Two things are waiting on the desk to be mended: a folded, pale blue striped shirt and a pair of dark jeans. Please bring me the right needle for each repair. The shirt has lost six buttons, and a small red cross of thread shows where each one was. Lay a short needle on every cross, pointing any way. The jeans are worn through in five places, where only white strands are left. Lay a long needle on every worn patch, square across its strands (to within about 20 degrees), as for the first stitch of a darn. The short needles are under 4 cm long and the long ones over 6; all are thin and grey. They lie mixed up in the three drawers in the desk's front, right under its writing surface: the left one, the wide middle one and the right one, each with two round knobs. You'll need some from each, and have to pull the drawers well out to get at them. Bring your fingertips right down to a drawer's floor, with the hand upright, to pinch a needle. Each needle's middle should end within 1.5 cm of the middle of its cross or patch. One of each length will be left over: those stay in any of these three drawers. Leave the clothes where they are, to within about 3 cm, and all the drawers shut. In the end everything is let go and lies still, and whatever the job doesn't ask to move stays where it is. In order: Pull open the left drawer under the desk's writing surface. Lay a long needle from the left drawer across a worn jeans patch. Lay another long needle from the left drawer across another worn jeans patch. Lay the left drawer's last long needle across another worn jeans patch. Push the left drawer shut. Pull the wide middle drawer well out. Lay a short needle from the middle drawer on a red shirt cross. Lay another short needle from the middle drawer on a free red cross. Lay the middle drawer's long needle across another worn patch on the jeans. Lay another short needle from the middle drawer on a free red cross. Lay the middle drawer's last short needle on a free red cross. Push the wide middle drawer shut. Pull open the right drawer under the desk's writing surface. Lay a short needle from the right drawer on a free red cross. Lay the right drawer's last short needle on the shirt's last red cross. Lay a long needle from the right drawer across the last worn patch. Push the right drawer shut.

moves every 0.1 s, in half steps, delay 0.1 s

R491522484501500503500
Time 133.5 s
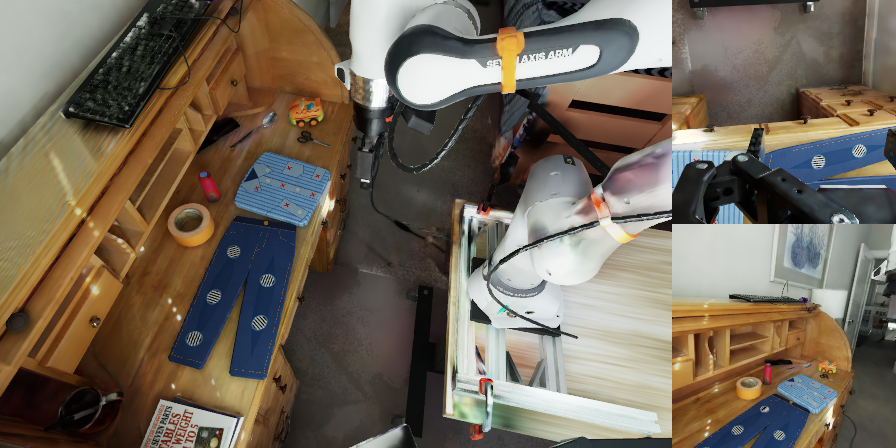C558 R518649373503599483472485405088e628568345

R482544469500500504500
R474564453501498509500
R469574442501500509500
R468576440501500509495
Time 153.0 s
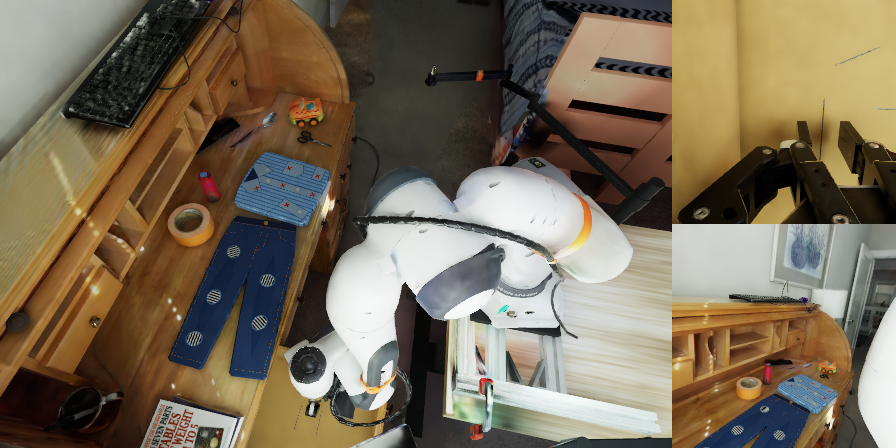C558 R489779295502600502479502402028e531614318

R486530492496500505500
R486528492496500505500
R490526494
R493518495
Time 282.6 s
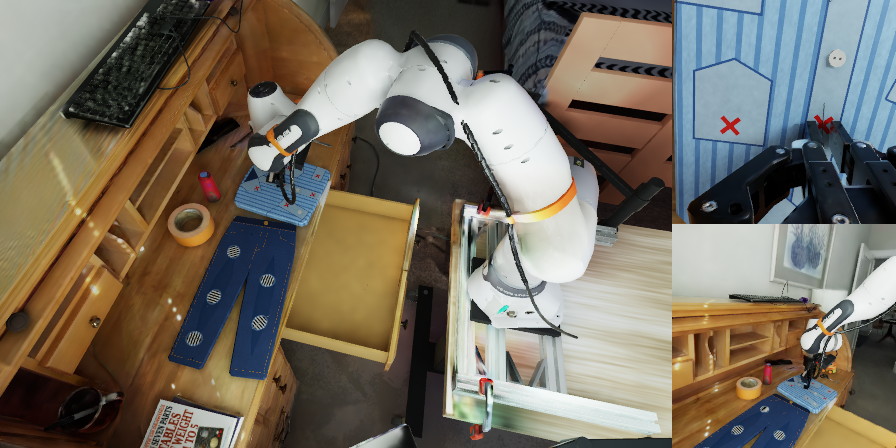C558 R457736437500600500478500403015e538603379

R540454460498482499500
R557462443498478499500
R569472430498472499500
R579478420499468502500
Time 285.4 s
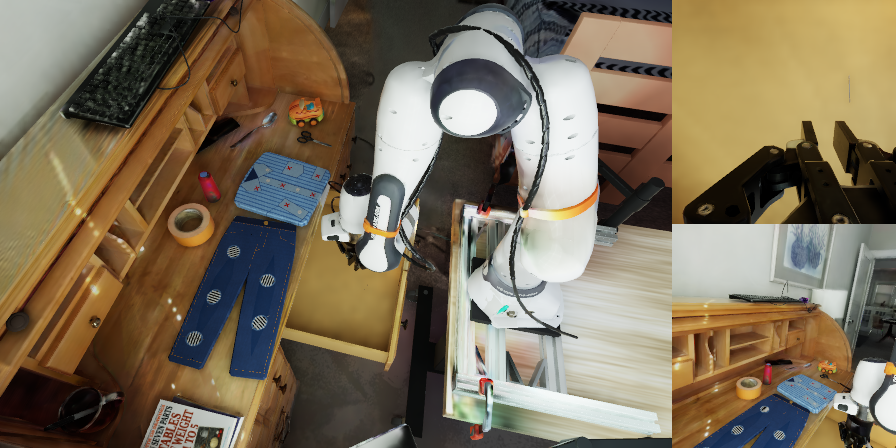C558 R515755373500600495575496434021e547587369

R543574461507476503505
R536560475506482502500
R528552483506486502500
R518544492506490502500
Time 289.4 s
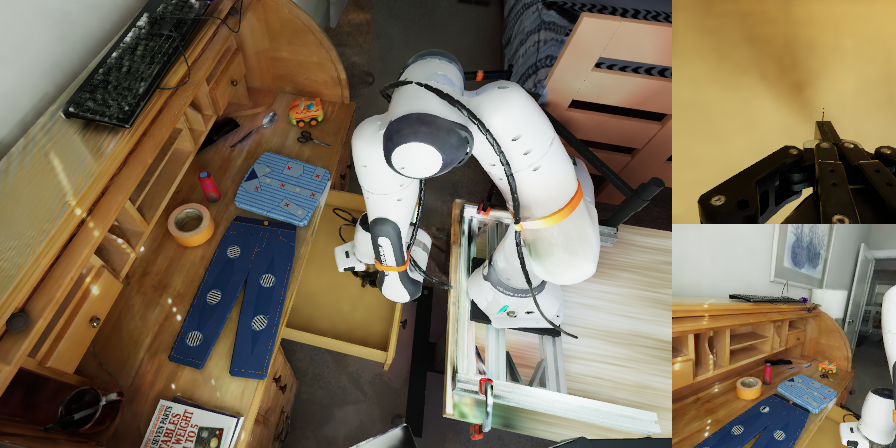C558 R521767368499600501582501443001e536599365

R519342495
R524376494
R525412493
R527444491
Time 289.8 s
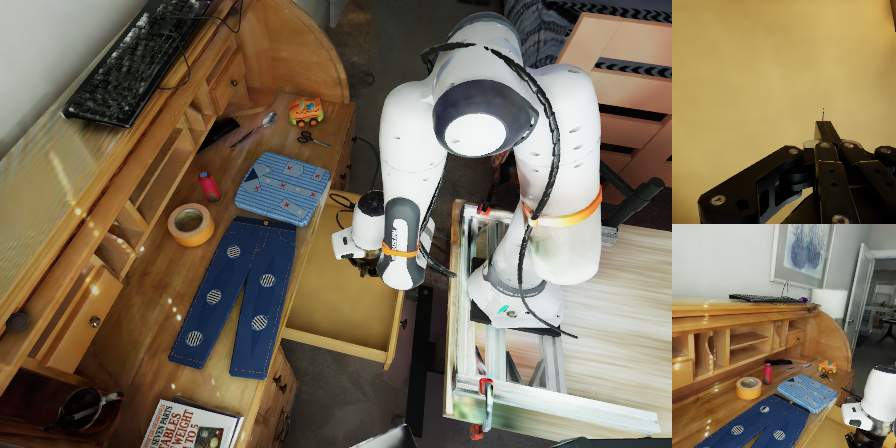C558 R520749369499600501583501444001e549583361

R527466491
R524476494
R521478496
R514478497
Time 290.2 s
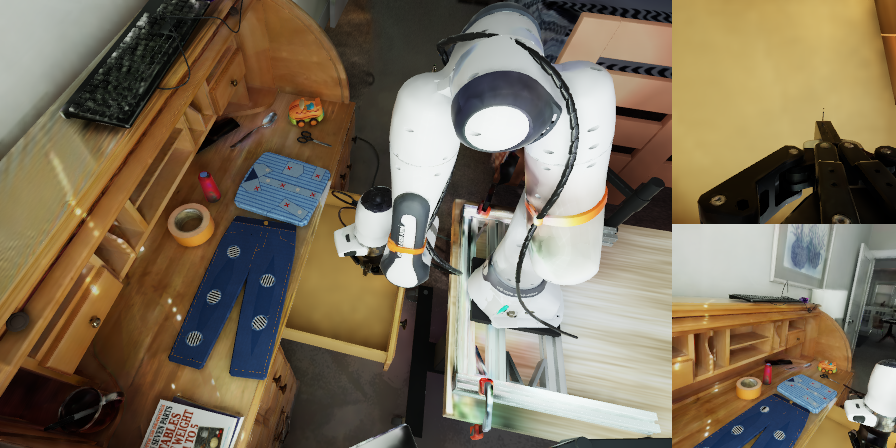C558 R522748368500600500583500444001e553580359

R505480498
R501484498
R499492497
hold
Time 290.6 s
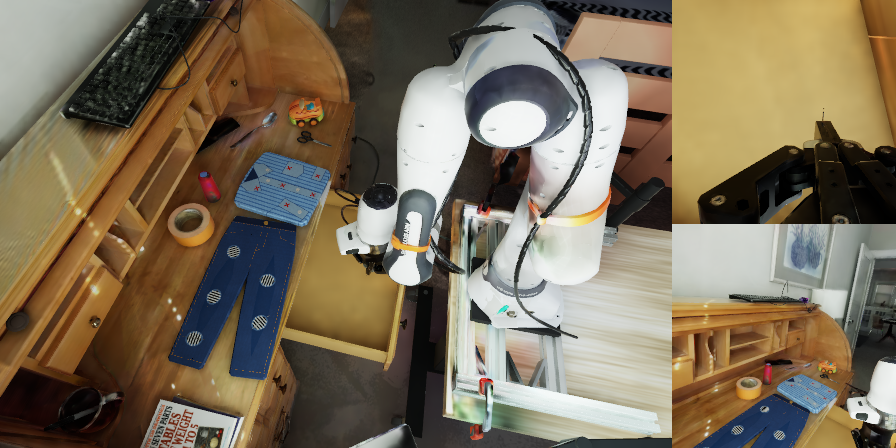C558 R523745368501600500582500443001e556578359

hold
R497506501
R497506501
R497506501
R497506501
R497506501
R497506501
R497506501
R497506501
R497506501
R497504503
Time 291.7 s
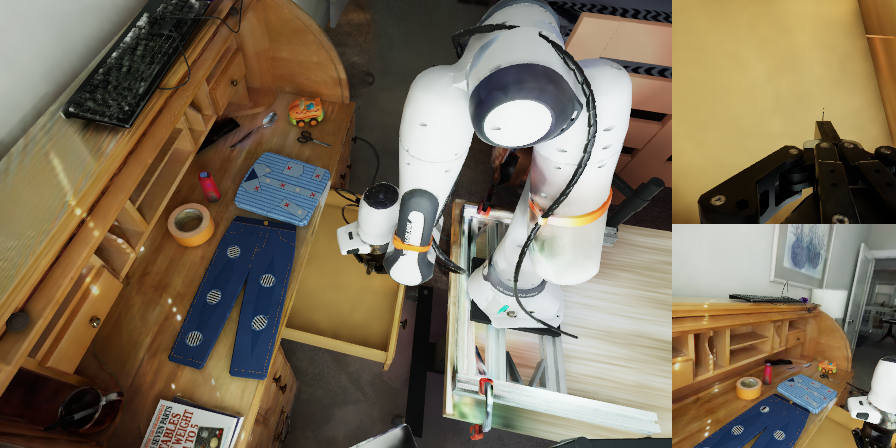C558 R523745367501600500582499443001e557577358

R495502502
R497502503
hold
hold
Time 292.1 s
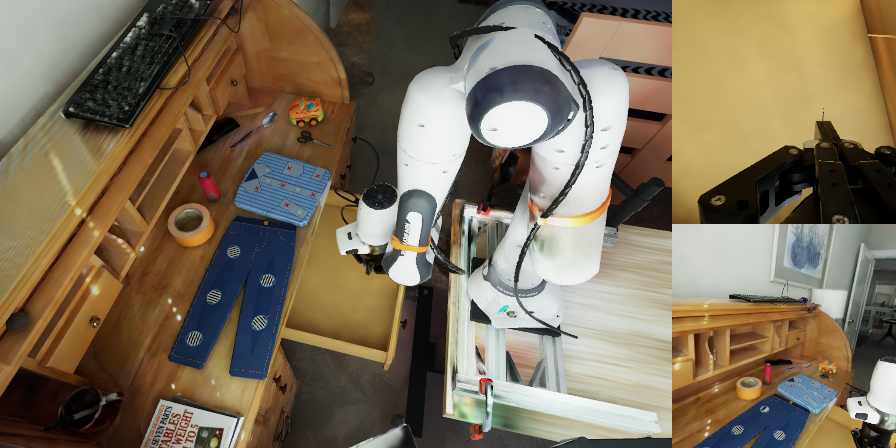C558 R523745368501600500582499443001e556578358

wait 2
R478488517499506502499
R456478534499512502499
R437470550497516501499
R429462558496520500499
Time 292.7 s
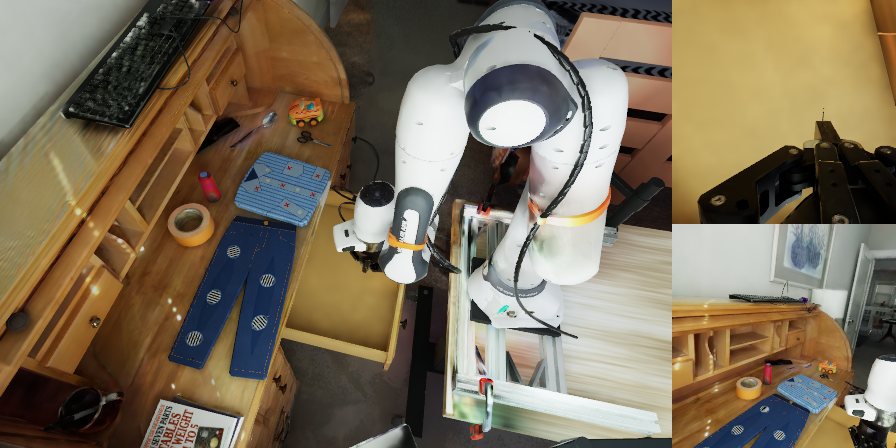C558 R519745370500600500580501440001e556578359

R427456559496520499499
R428452555496522499499
R430452552496522499499
R431452550496522499499
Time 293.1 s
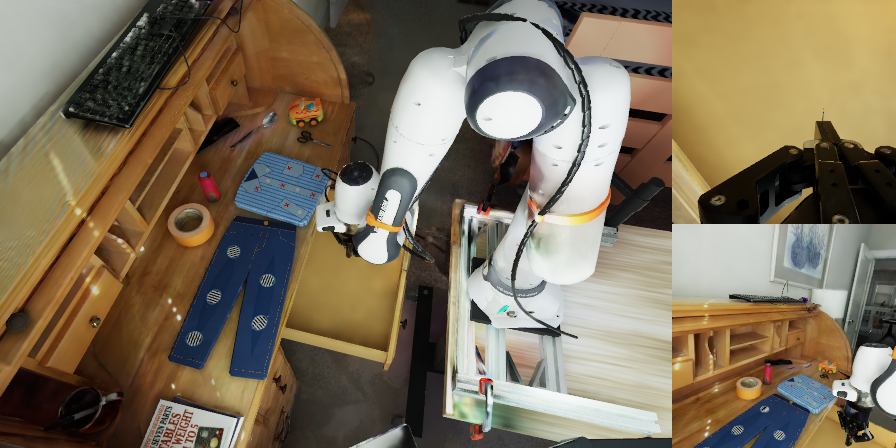C558 R508740379499600500574501433001e557577362

R432454551494520498499
R432458552494520498499
R431464554496522499499
R431470554496522499499
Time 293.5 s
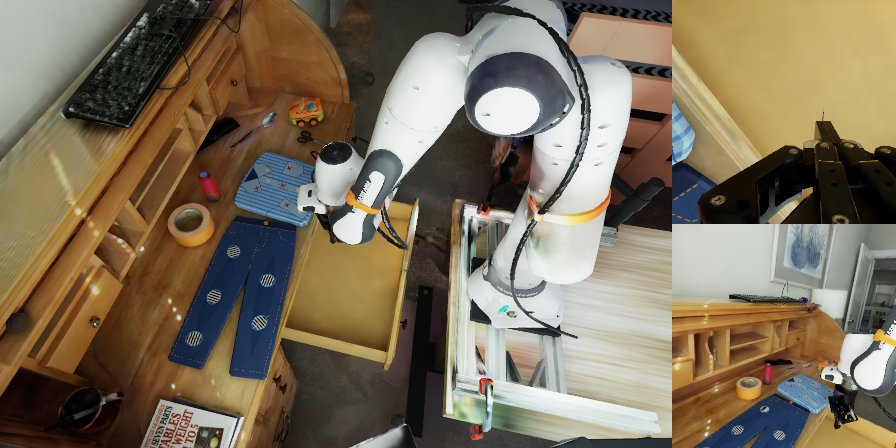C558 R496734389498600499566500425001e558577363

R430480552497522497499
R429490554497520497499
R427498555498520495499
R427504555498520495499
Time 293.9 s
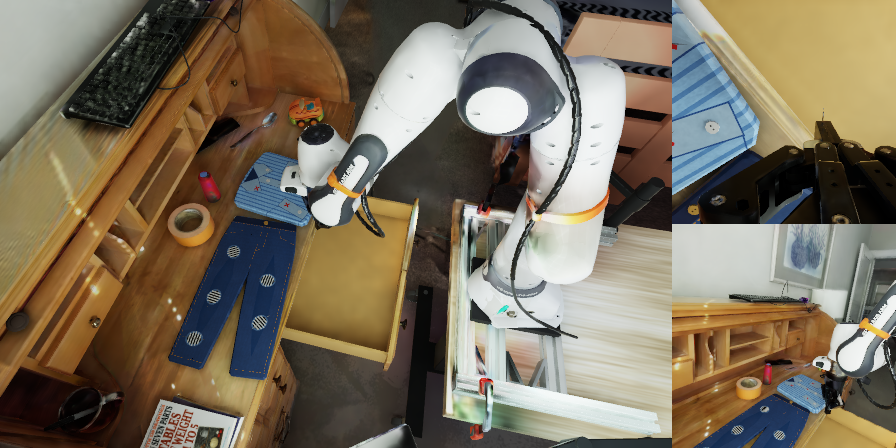C558 R486731397497600499558501419001e556579365

R424506556498520495499
R423506558498520495499
R423504558498520495499
R421502557498522495499
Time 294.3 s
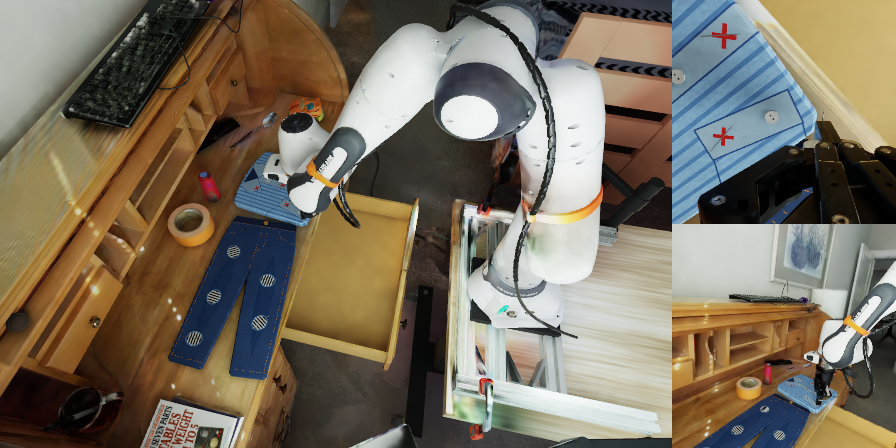C558 R475731405498600499550500414001e550584367

R421502559497522497499
R421502559497522497499
R421502559497520497499
R421502559497520497499
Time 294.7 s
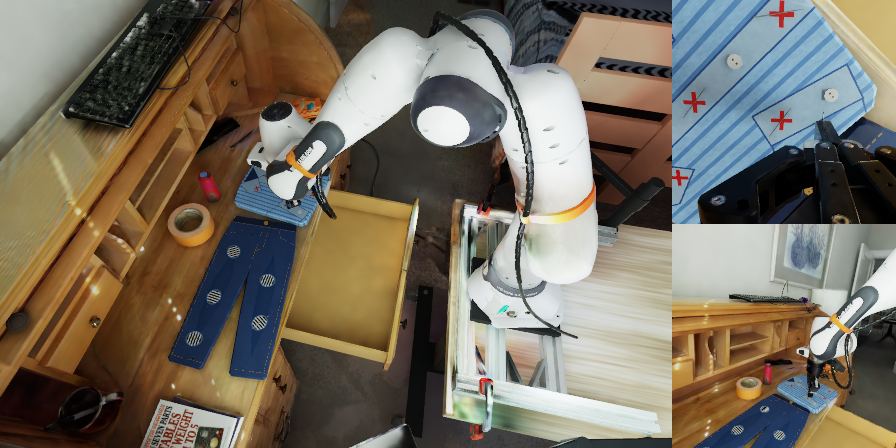C558 R465730414498600500542500409001e544590370

R419502558499520497499
R418502560499522497499
R418502560500522496499
R418502560498522495499
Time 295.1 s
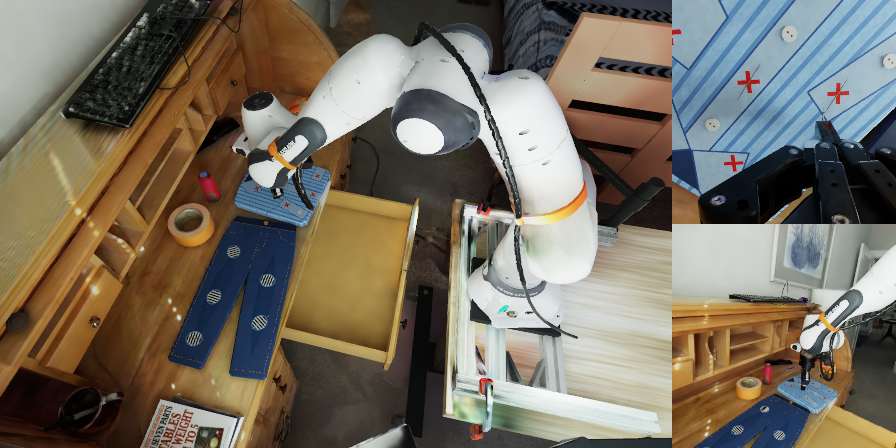C558 R454730422499600501533501405001e539598373

R437502544497516497499
R441504541497514497499
R447504537497514497499
R448502538499514497499
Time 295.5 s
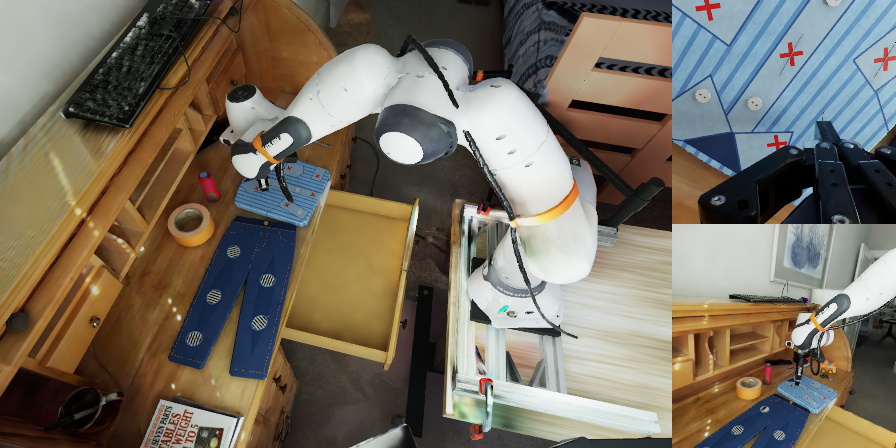C558 R446731428500600501526501403001e535605375

R458500529498510499499
R470510522498508499499
R479516515496506499499
R485518511497506497499
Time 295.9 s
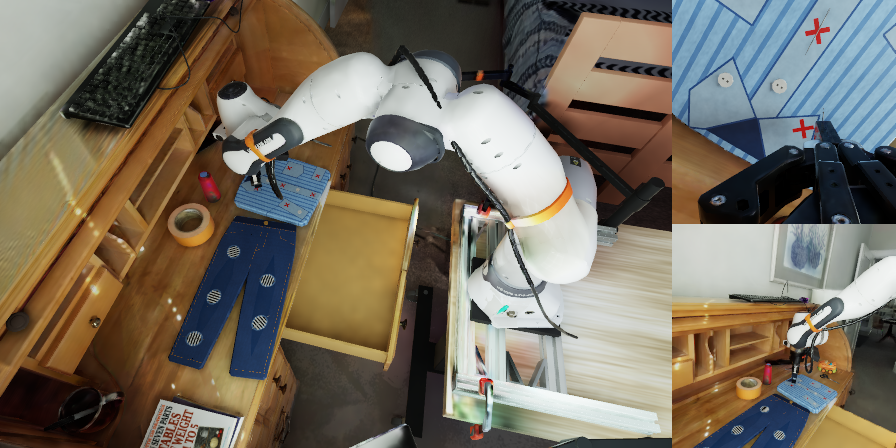C558 R441732431499600501523501403001e532611377

R487518510497506497499
R487514510
R487512510
R488512508
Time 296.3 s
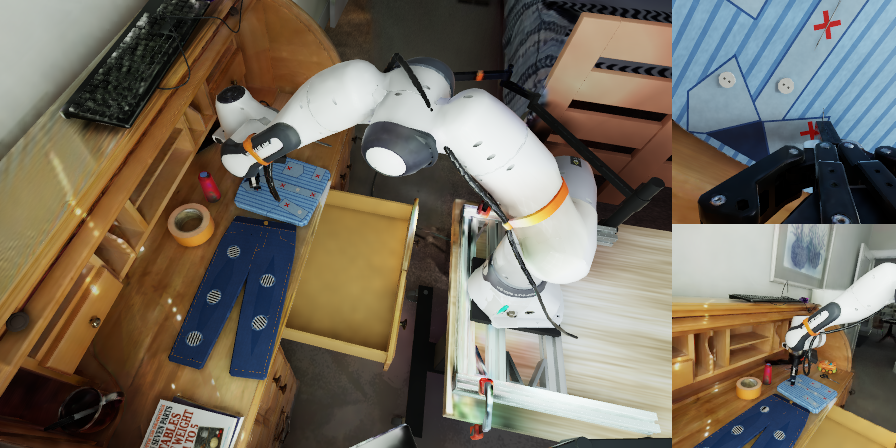C558 R440736432500600501522501402001e531614378

R490508509
R491502505
R494498504
R497496503
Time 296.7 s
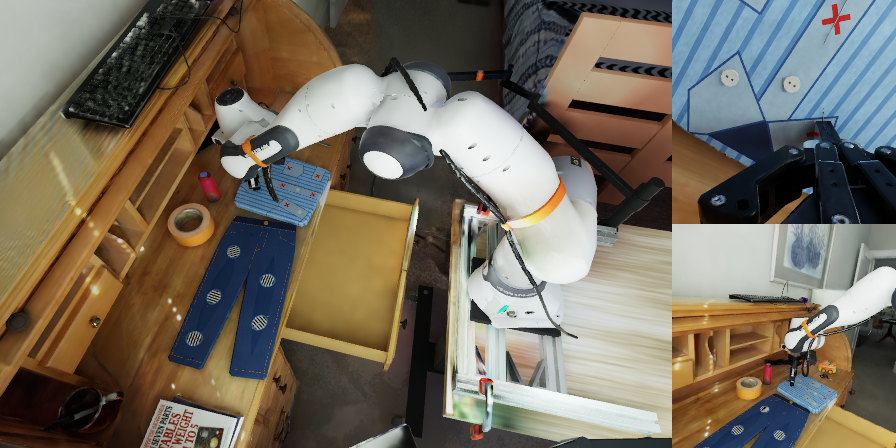C558 R439737433500600501522501402001e530617378

R497496503
R497496503
R497496503
R497498501
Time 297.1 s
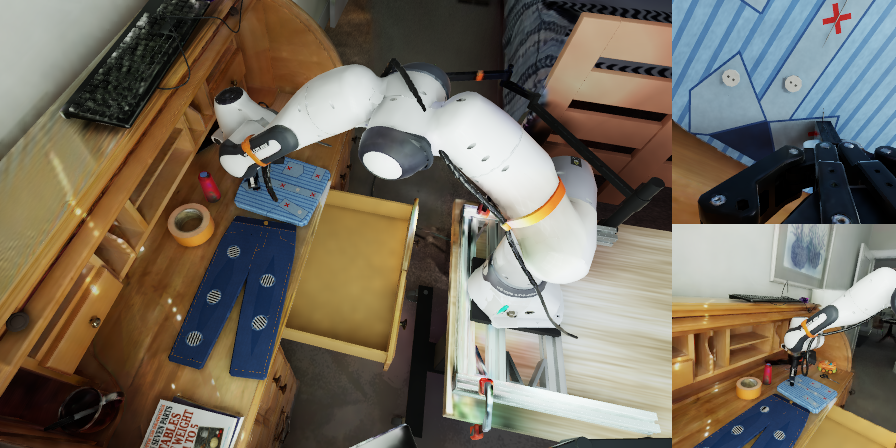C558 R439737433501600501521500402001e530617378

hold
hold
R500498496
R499498497
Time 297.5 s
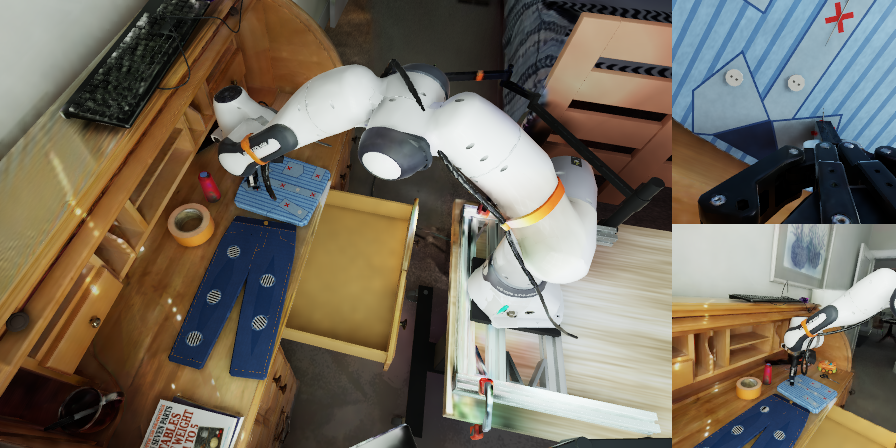C558 R439737433501600500520500402001e530618379

hold
hold
hold
R503500499500500500514
R503500499500500500514
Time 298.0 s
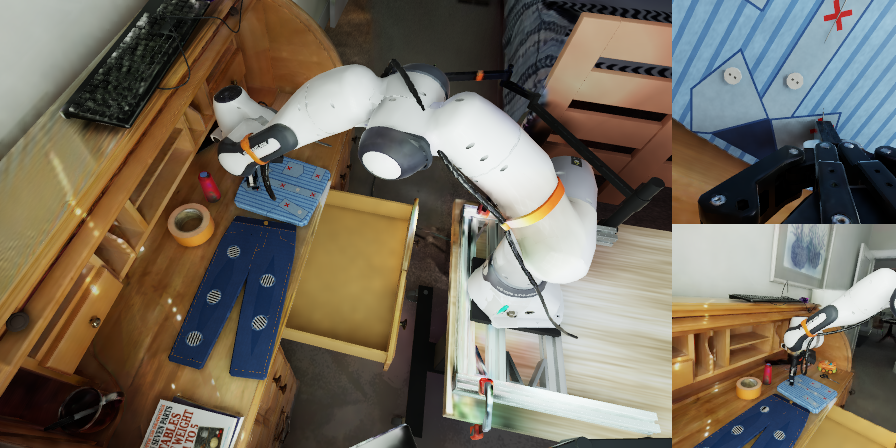C558 R439737433501600500520500402003e530618379

R503488499500500500511
R503478499
R526464493499504502500
R553454485499506502500
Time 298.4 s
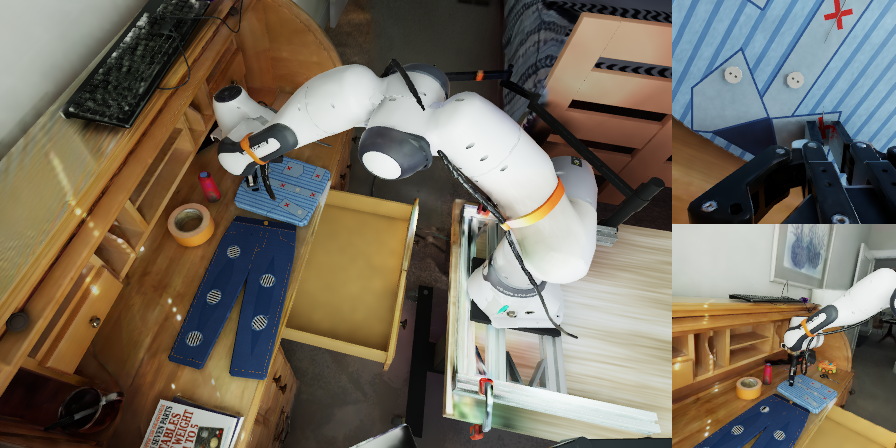C558 R438736434500600500520500402015e531617379

R584460478497508501500
R604468471497508503500
R615478466499510504500
R621484462499508504500
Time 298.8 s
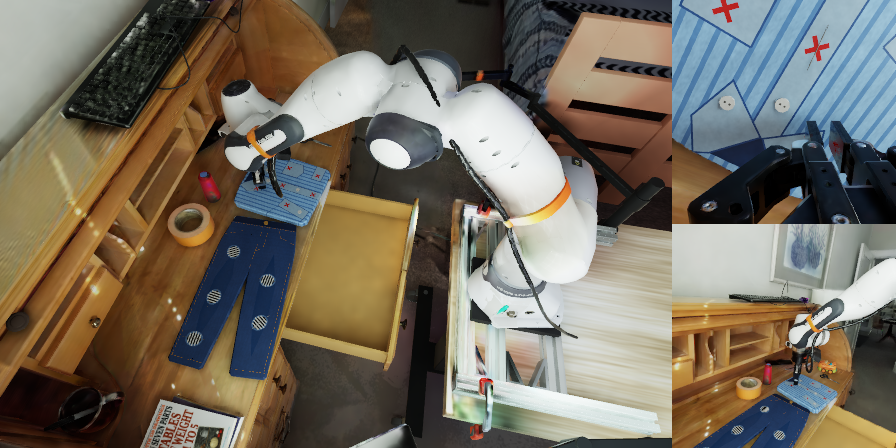C558 R448733432501600498515498401015e534608378

R624488459500508504500
R621486460500508504500
R623486461500508506500
R624484463500506506500
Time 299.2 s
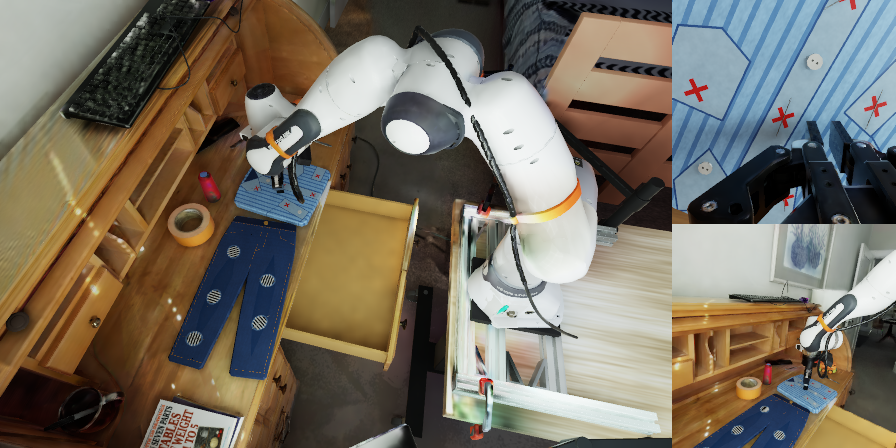C558 R462733428501600497510497401015e540598376

R623484463500506506500
R623482463500504506495
R621482462500504506495
R619482461500504506500
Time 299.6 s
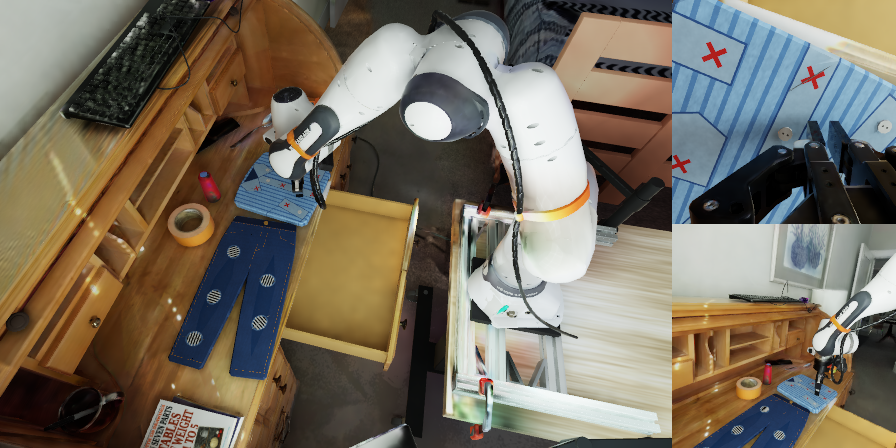C558 R475734425500600496505496400011e545591375

R619484461500504506500
R619486461500504506500
R618488463500504504500
R617490465501504503500
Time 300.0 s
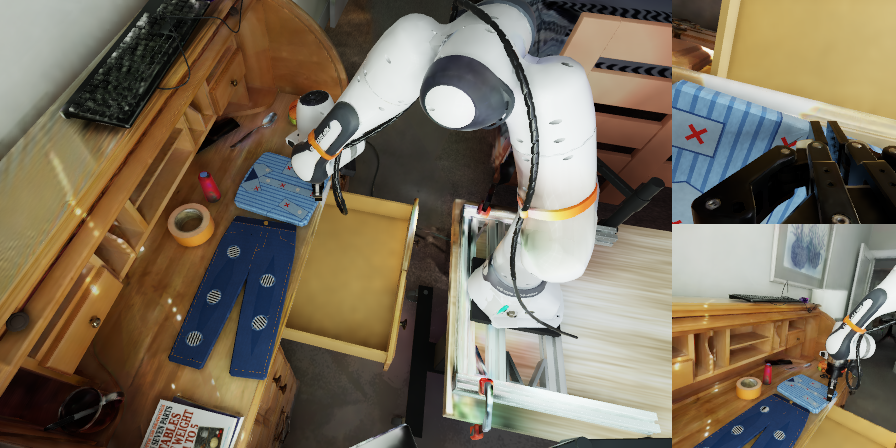C558 R491734421499600494500494400009e552584374

R617492465501504503500
R615494464502504501500
R615496464502504501500
R617498467503504499500
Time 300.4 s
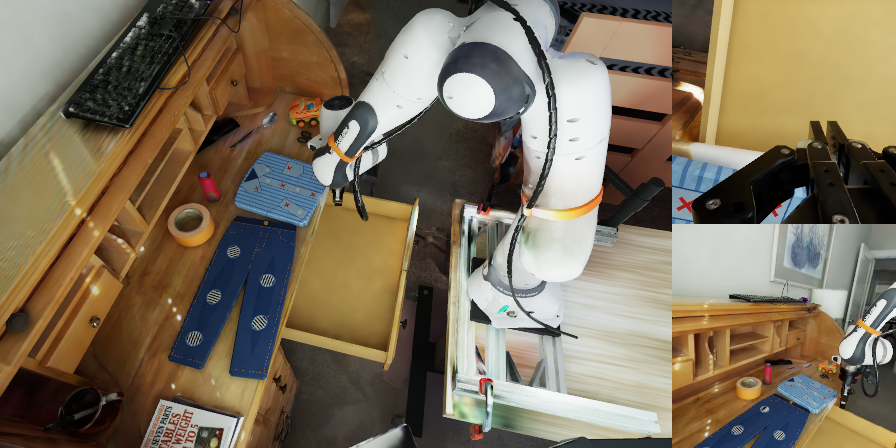C558 R505735417501600492496492400009e557580373

R614500468503504497500
R615500471503504497495
R615500471504504495495
R615500471504506495500
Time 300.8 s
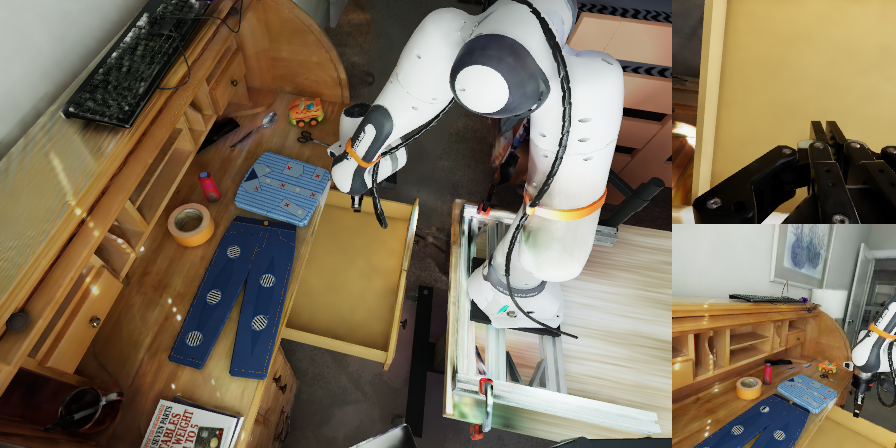C558 R519738413505599491491492401004e561578372

R615500471504506495500
R615502471504506495500
R613502470504506495500
R613502470504506495490
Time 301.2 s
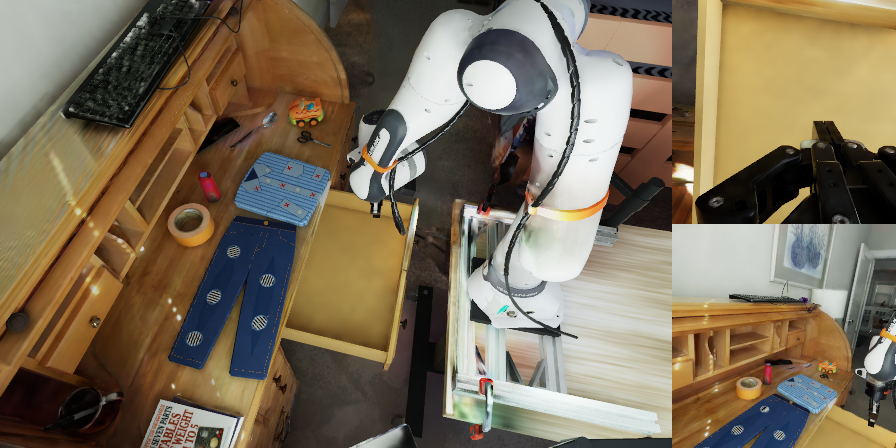C558 R533740409509599490486491401004e563576372

R615502471505506493495
R613500472505504493500
R611500471505504493500
R610500468506506496500
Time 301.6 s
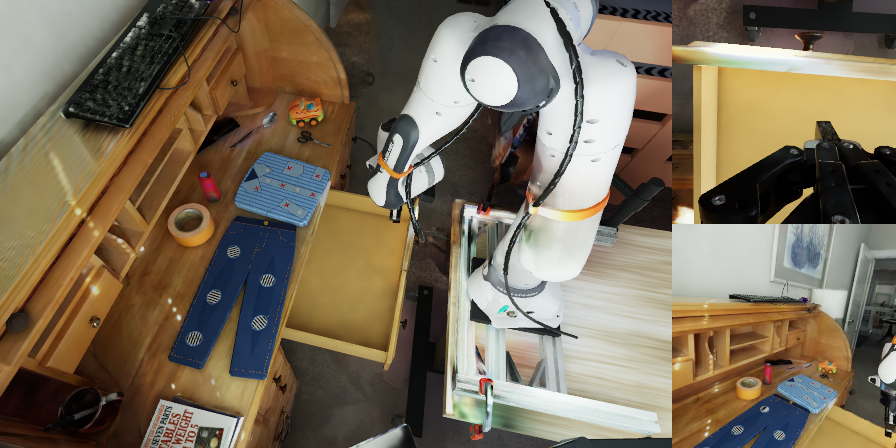C558 R546742406513599489483492402000e565576372

R608502468506506496500
R608504466504506495500
R605514469505506493500
R602526472505504493500
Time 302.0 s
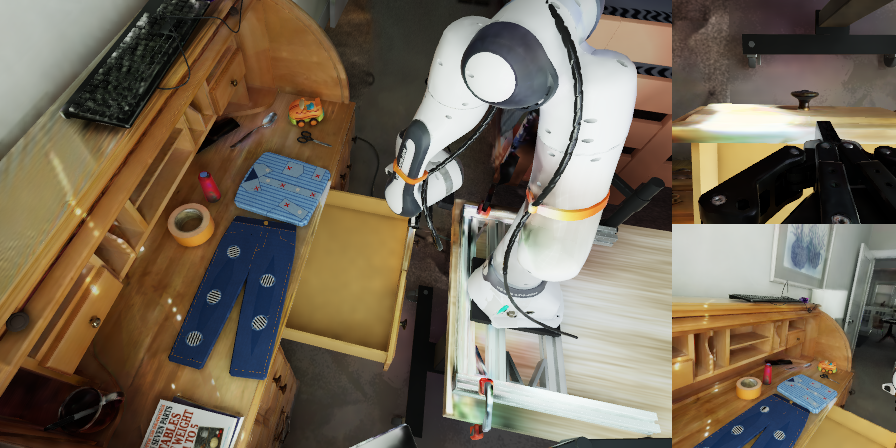C558 R562745402517598489477493403000e565577375

R589548477507502492500
R576570481508498490500
R555588485506496490500
R541600488506496490500
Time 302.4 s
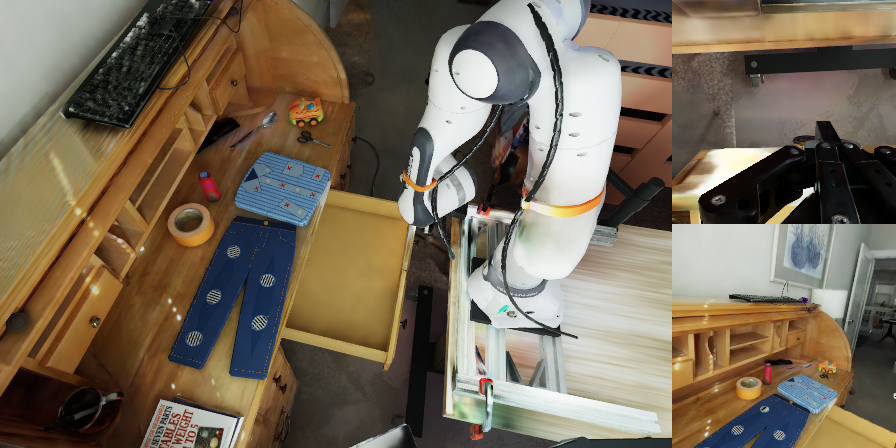C558 R570750400520597490475495403000e562581379

R516596498507496492500
R495590507507498492500
R476564512508498497500
R464538516507498499500
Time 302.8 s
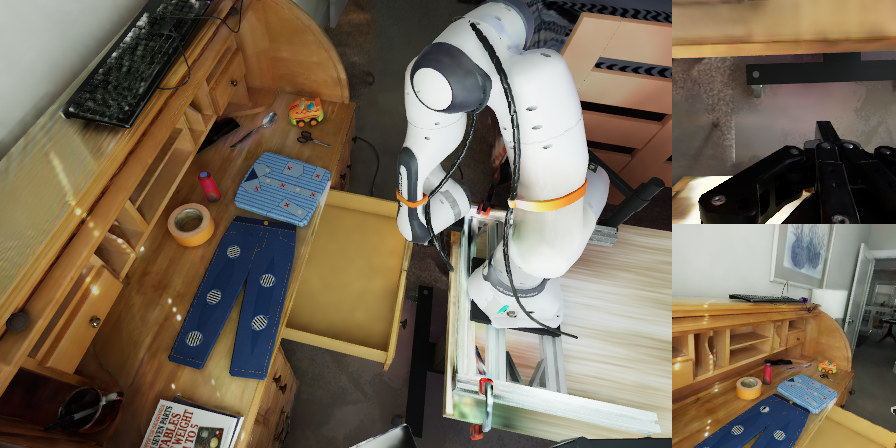C558 R571764399524597491476497403000e552593388

R450516519509498506500
R439502519509498510500
R419498524510500517500
R401496527512500524500
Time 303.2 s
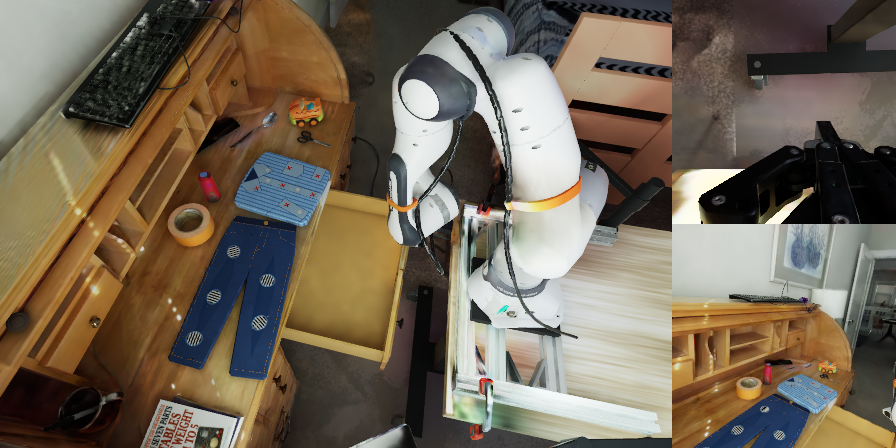C558 R565767400523597492476498403000e549597389

R393494531512500530500
R390492534513500533500
R392492534512500535500
R396492534515498534500
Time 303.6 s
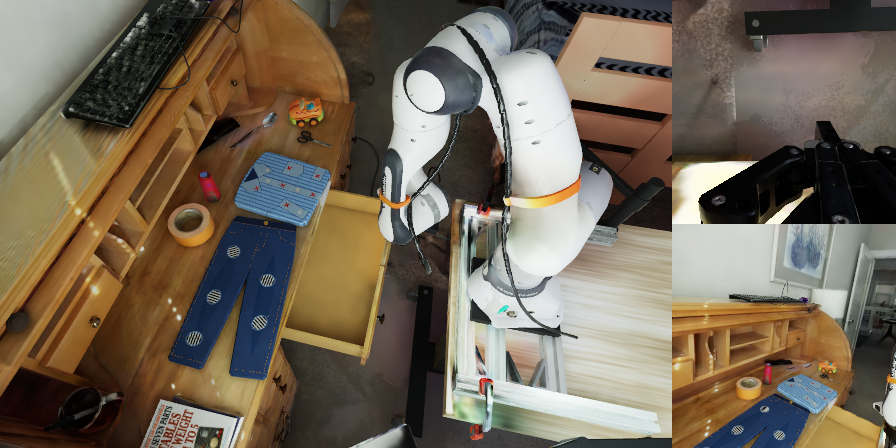C558 R549767404509599495476498403000e552598393

R393494535515498534500
R393496535515498534500
R392496532514498536500
R390496534514498536500
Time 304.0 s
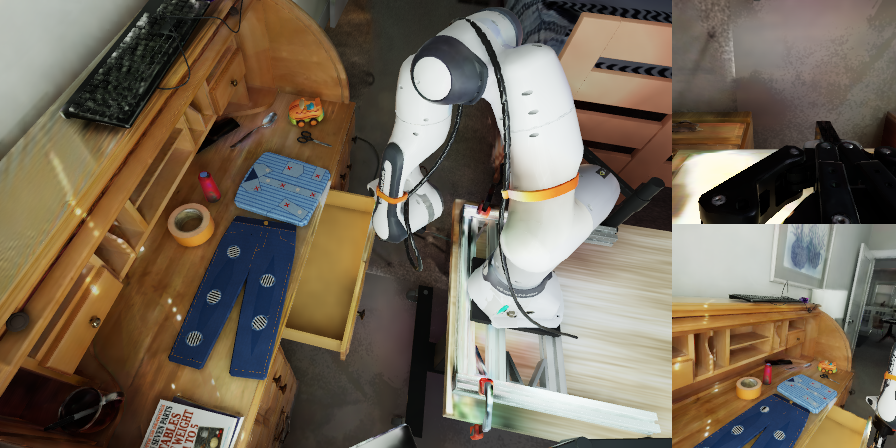C558 R535767407495600499476498403000e555600399

R390496534514498536500
R390494534514500536500
R387494535513500533500
R385494534513500533500
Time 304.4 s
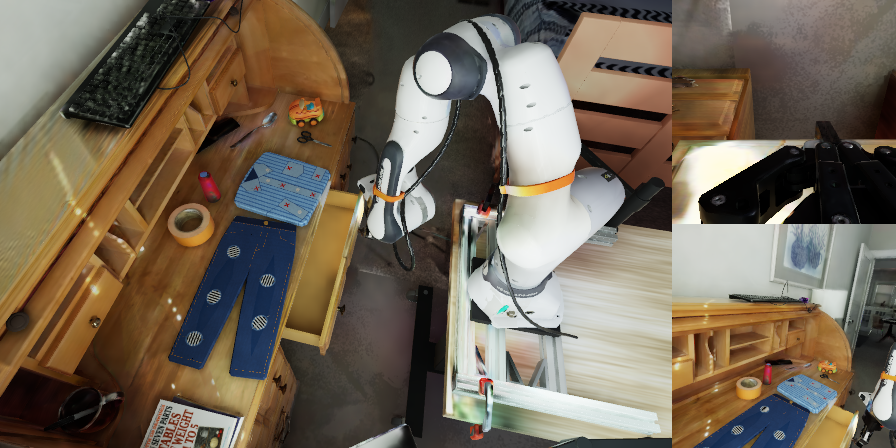C558 R521767411481598503476498403000e557605404

R387492535512498530500
R385492536512498524500
R385492536510498519500
R399492531509498514500
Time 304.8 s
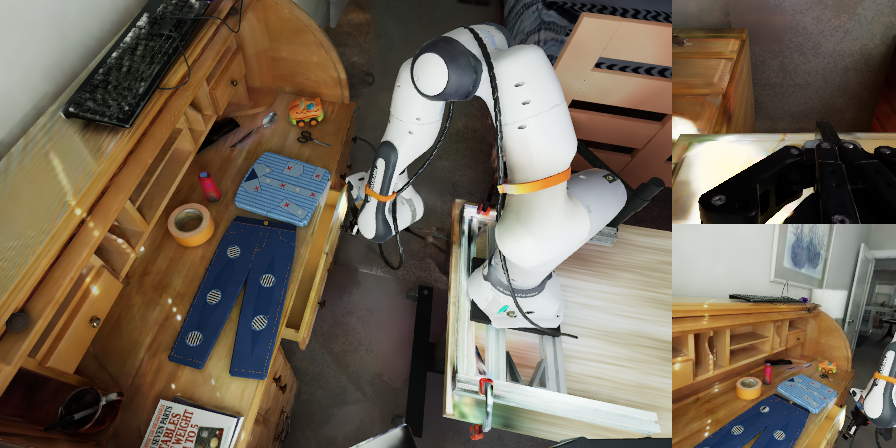C558 R507767415471596505476498403000e557609407

R419492524507498509500
R438492516507498505500
R452494511506498502500
R460494510506498502500
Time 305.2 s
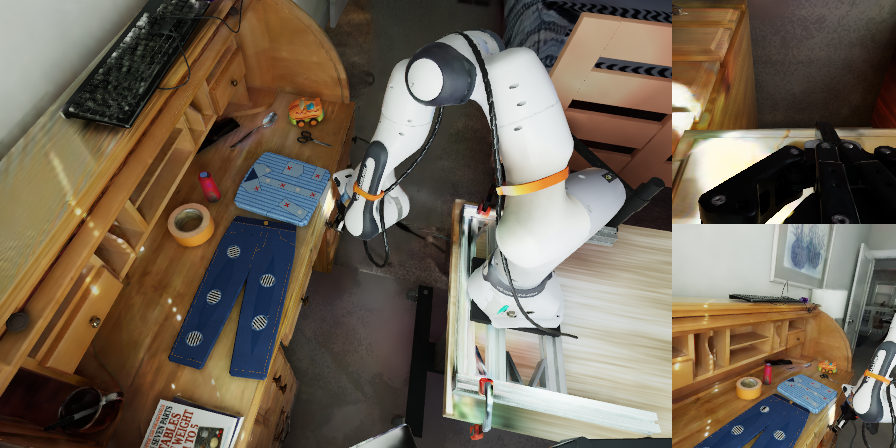C558 R497767417468594506476498403000e555611406

R470494505506498502500
R479494504
R481492503506498500500
R481492503506498500500
